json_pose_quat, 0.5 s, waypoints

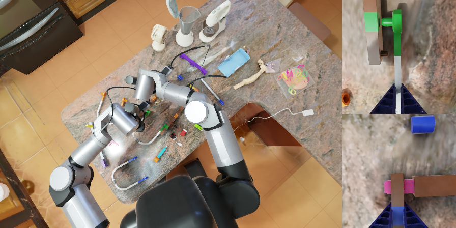R 523 -185 26, 18 -38 -91, -91 -42 -1, 14. L 394 23 48, 5 -10 -99, -90 -43 0, 8. Camera 223 -84 960, 15 -7 -99, -43 -90 0
{"right": {"position": [0.523, -0.185, 0.026], "rotation": [0.113, 0.823, -0.525, 0.184], "gripper": 0.014}, "left": {"position": [0.394, 0.023, 0.048], "rotation": [0.030, 0.843, -0.534, 0.050], "gripper": 0.008}}

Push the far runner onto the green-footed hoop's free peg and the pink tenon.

{"right": {"position": [0.520, -0.187, 0.026], "rotation": [0.113, 0.823, -0.525, 0.185], "gripper": 0.000}, "left": {"gripper": 0.000}}
